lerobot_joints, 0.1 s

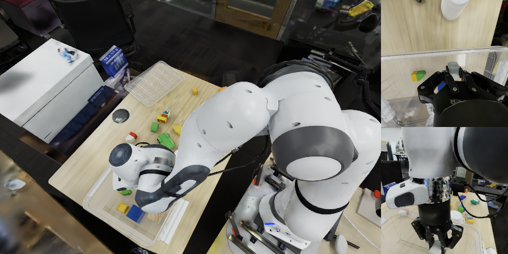R joints -3 18 31 -130 -10 139 -60, 440 248 95, -11 -3 -99, -99 -11 12, 32. Camera 203 311 939, 31 -40 -86, -79 -61 0
{"j1.pos": -2.9, "j2.pos": 17.5, "j3.pos": 31.4, "j4.pos": -130.0, "j5.pos": -9.7, "j6.pos": 139.2, "j7.pos": -60.0, "grip.pos": 36}

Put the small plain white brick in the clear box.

{"j1.pos": -1.2, "j2.pos": 24.2, "j3.pos": 29.1, "j4.pos": -130.3, "j5.pos": -14.4, "j6.pos": 144.9, "j7.pos": -60.3, "grip.pos": 0}
